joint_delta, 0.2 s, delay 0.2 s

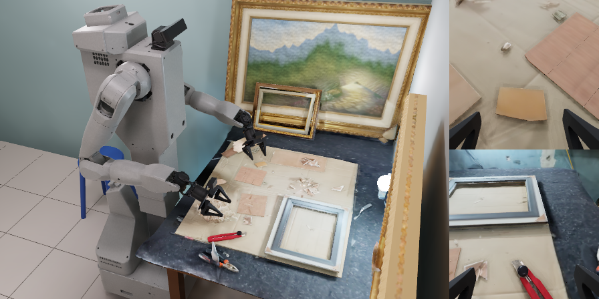R joints 30 -3 -3 125 -4 -25 -1, 454 -250 140, 94 -2 -35, -2 -100 -1, 89. L joints -23 37 1 -108 9 24 37, 446 287 40, 56 -52 -64, -69 -72 -2, 76. Camera 894 -1448 1301, -28 77 -56, 94 34 0

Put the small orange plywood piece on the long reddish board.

R502500500497500505500500 L517496484516492494499501
